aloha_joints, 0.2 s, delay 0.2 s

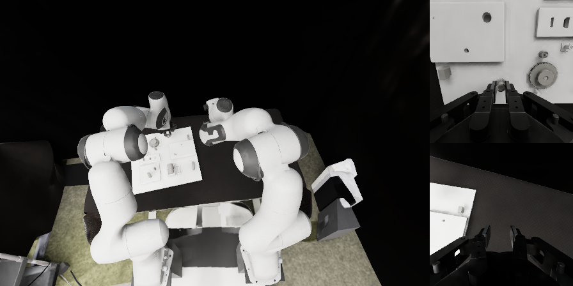R joints 11 16 5 -128 -2 169 -46, 622 -67 178, 41 13 -90, 32 -95 1, 34. L joints 11 35 -16 -105 16 140 112, 648 206 74, 2 1 -100, -16 99 1, 15. Camera -175 -33 1194, 55 -3 -83, -6 -100 -1
[0.195, 0.612, -0.285, -1.840, 0.273, 2.441, 1.950, 0.17, 0.190, 0.276, 0.095, -2.232, -0.038, 2.956, -0.805, 0.40]

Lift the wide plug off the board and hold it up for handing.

[0.306, 0.573, -0.269, -1.913, 0.279, 2.589, 2.042, 0.00, 0.769, 0.385, -0.383, -2.338, -0.186, 3.301, -0.408, 0.40]
